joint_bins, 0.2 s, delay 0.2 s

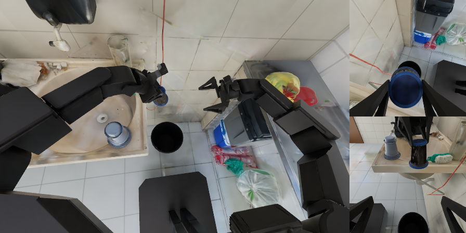R joints -65 40 67 -79 -74 55 24, 466 -71 143, 1 94 -35, 100 -1 0, 99. L joints 97 -45 -103 89 87 -28 -35, 501 112 159, 24 -64 -72, -95 -30 -5, 46. Camera 184 153 623, 39 -17 -90, -13 -98 12

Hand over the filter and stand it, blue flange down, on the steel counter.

128 128 128 128 128 128 128 253 129 146 128 120 135 117 121 87
